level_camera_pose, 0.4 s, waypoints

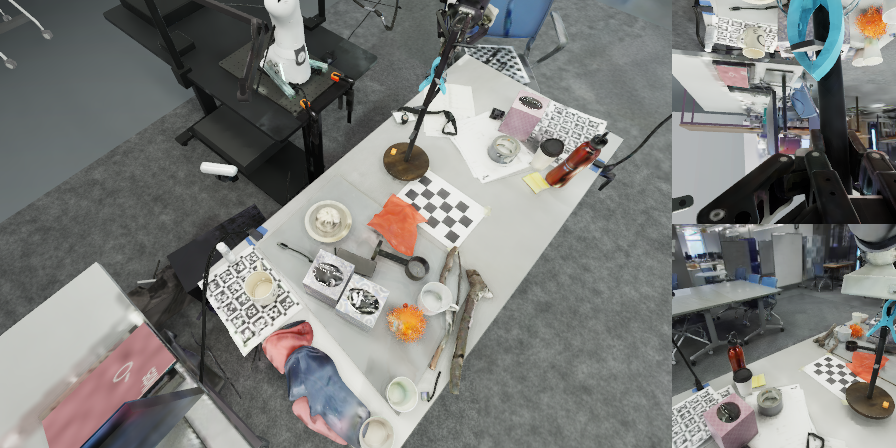R 276 542 758, -45 49 -74, 86 1 -52, 20. Camera 1028, 0 89 45, 100 0 0
R569635440455549426586501448020

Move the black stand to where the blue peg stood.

R554637435444551435576500435000
